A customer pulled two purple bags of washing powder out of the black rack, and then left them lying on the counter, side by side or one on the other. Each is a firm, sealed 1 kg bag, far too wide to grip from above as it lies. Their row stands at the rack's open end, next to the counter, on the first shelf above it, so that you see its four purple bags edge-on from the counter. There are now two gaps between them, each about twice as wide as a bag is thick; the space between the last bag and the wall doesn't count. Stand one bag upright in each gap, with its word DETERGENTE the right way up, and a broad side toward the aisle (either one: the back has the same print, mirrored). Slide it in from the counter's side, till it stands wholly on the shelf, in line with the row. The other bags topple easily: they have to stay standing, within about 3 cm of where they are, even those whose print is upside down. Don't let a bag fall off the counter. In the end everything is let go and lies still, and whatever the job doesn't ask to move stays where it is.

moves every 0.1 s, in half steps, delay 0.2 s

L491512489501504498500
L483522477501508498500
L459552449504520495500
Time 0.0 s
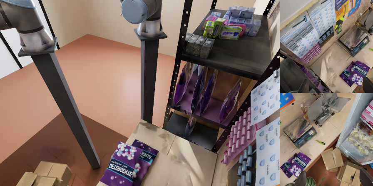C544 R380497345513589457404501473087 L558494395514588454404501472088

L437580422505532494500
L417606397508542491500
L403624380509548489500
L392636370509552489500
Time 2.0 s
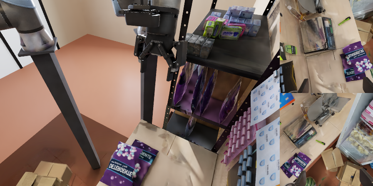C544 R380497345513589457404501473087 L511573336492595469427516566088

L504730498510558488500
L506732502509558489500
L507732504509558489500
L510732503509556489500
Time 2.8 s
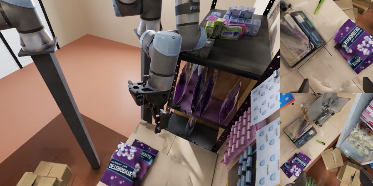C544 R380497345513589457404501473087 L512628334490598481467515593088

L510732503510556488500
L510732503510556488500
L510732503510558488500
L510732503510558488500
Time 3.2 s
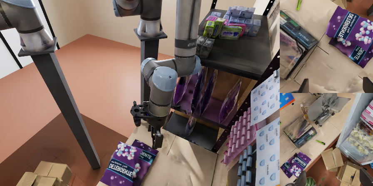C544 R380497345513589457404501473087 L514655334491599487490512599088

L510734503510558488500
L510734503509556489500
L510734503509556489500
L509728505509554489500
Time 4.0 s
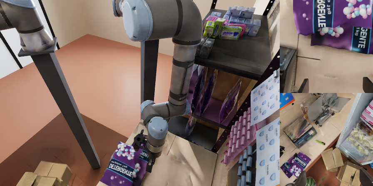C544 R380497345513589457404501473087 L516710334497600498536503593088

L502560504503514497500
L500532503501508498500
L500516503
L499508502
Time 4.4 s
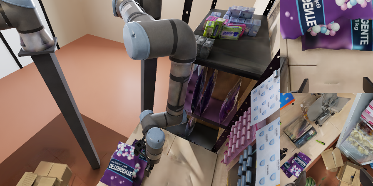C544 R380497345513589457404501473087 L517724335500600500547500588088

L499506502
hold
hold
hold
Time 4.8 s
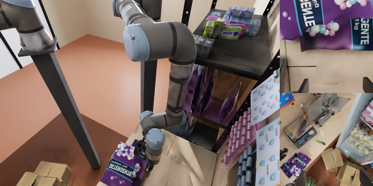C544 R380497345513589457404501473087 L517726335500600500548500588088

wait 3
L501516498
L503534500
L505586497
L507630498
L508658497
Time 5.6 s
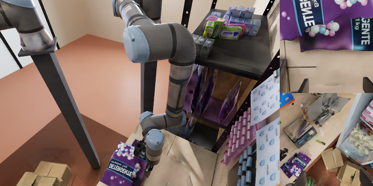C544 R380497345513589457404501473087 L517728335500600500549500587088

L507672498
L506666500
L504658501
L495636506
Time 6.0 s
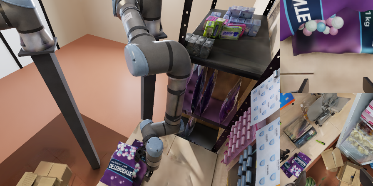C544 R380497345513589457404501473087 L517745334500600500549500587088

L485618511
L463584524
L443554535500498500500
L431530543501496498500
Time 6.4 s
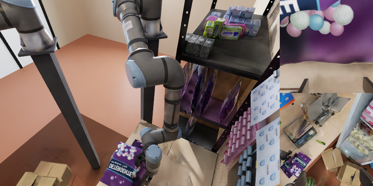C544 R380497345513589457404501473087 L517762335500600500549500587088

L423514547500494500500
L432506542500494500500
L441504541502494501500
L464484527
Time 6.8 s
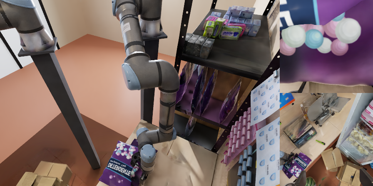C544 R380497345513589457404501473087 L510766339500600500547500588088

L481462513
L496412499500500500500
L503370490500504497500
L481348491502522491500
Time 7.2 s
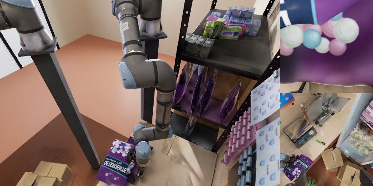C544 R380497345513589457404501473087 L505765343500600501546499589088

L458338493503538487500
L418350500507562480500
L385364504511580475500
L360376509513594469500
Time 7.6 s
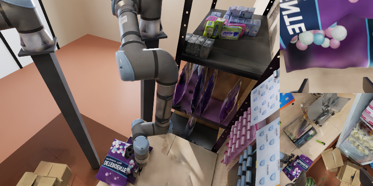C544 R380497345513589457404501473087 L503749343503600502552497585088

L345384512516602466500
L338386513514606465500
L335388514514608465500
L332388514514608465500
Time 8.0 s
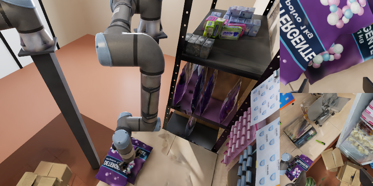C544 R380497345513589457404501473087 L487734344516599504578485561088

L331390513514608465500
L334392512514606465500
L336394512514604465500
L363412509512586471500
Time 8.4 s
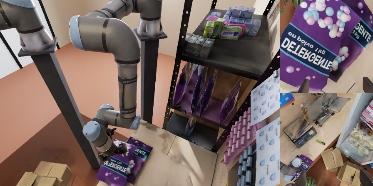C544 R380497345513589457404501473087 L468722345531595499593470520088

L388428507510570477500
L425450501506546484500
L453468499503528490500
L474480499501516496500
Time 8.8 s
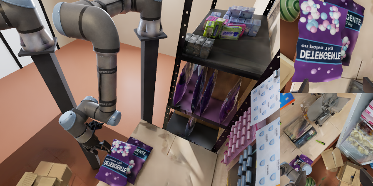C544 R380497345513589457404501473087 L451711347541591491589458483088

L487488497500508497500
L493492496
L495494496
L498494496
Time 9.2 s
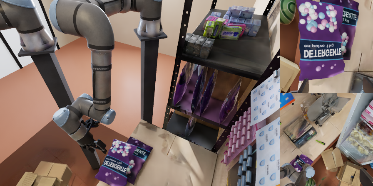C544 R380497345513589457404501473087 L447709347543590488586456474088

L500496497
hold
hold
hold
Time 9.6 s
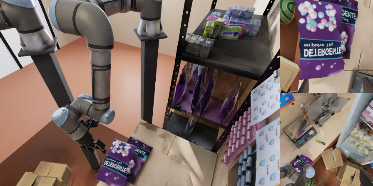C544 R380497345513589457404501473087 L446708347543589487586455474088

hold
L501518508500500494500
L500534518496500489500
L499578544492500472500
L498620570488500456500
L497656590484500442500
L496680602481500433500
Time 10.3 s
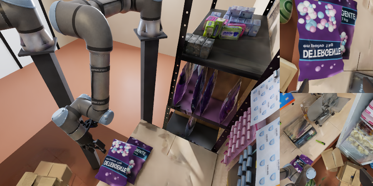C544 R380497345513589457404501473087 L446711348547587486583451475088

L498690601481500436500
L497694595481500439500
L504682572485502456500
L511670549491502468500
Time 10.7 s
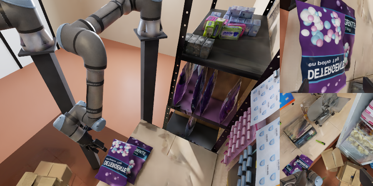C544 R380497345513589457404501473087 L445731359567572481569430480088

L532630525494502482500
L552594508498500490500
L568558495
L580532487
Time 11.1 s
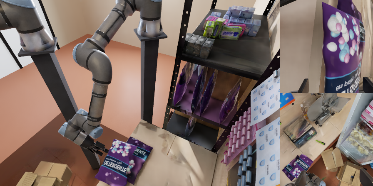C544 R380497345513589457404501473087 L446752365577560477557420483088

L573518486
L560510488
L544506495
L527504499
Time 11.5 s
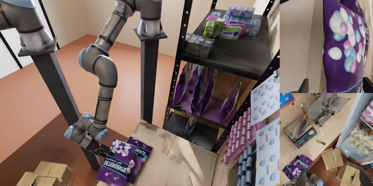C544 R380497345513589457404501473087 L454756363578559477556419484088

L514502499500502500460
L507500498500502500460
L503500500500502500460
hold
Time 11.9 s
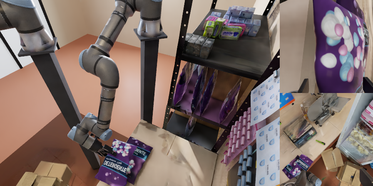C544 R380497345513589457404501473087 L458757363578558477556419483088

L500500500500500500460
L500502503500500500460
L500502503500498500460
L500502503500498500460
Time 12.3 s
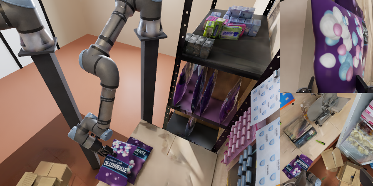C544 R380497345513589457404501473087 L458757362578558477556419483067

L500502503500498500460
L500504503502500501460
L500504503502500501460
L500504503
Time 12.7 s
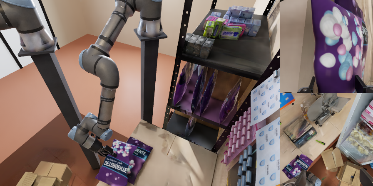C544 R380497345513589457404501473087 L458757362578558477556419483065

L500504503
L499504504
L499504504
L499502504
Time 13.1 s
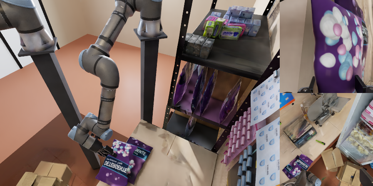C544 R380497345513589457404501473087 L459757362578558476556419483064

L499502504
L499502504
L499504504
L499504504
L499504504
L499504504
L499504504
L499504504
L499504504
L499504504
L499504504
L499504504
L502492504
L503482503
L509452502
L513424498500498500460
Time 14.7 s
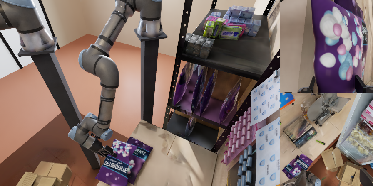C544 R380497345513589457404501473087 L459756362578559477556419483064

L518400494500498500460
L522382490500496503460
L534380479501486511460
L542382470503476518460
